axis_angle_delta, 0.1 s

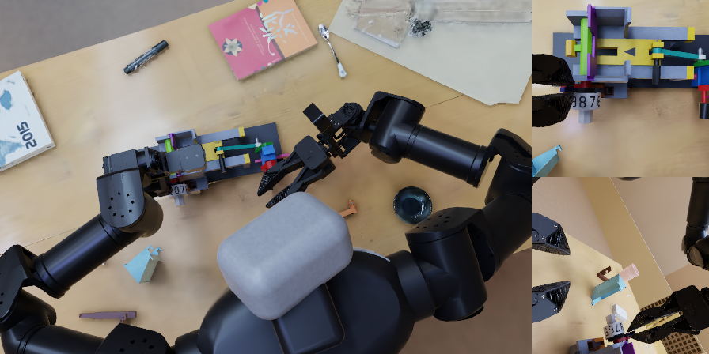R 242 -32 154, -31 93 -20, 87 19 -46, 33. L 354 163 133, -2 -11 -99, -99 15 0, 7. Camera 96 24 1403, 15 -6 -99, -35 -94 0

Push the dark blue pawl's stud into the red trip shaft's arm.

right position: 0.0 0.0 0.0; gripper: 3.4
left position: 0.0 0.0 0.0; rotation: -0.33 -0.60 -0.73 0.1; gripper: 0.6
